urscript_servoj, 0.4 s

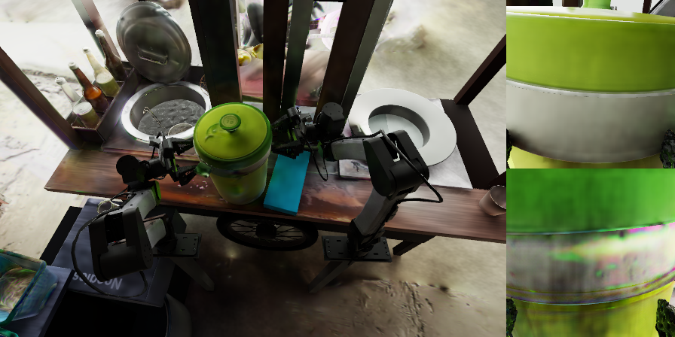R joints 20 96 45 54 -82 5, 269 -32 232, -20 98 0, 98 20 -4, 90. L joints 17 54 9 68 85 -24, 204 195 236, 36 -93 4, -93 -36 1, 94. Camera -251 -3 855, 55 4 -83, 3 -100 -3
servoj([0.3505, 1.6789, 0.7895, 0.9386, -1.4290, 0.0862]) # right
rq_move(10) # right
servoj([0.2985, 0.9478, 0.1610, 1.1904, 1.4815, -0.4112]) # left
rq_move(0) # left

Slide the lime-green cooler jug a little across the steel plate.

servoj([0.3464, 1.6515, 0.8215, 0.6705, -1.4408, -0.1070]) # right
servoj([0.3526, 0.7165, 0.1081, 0.8914, 1.4430, -0.3071]) # left
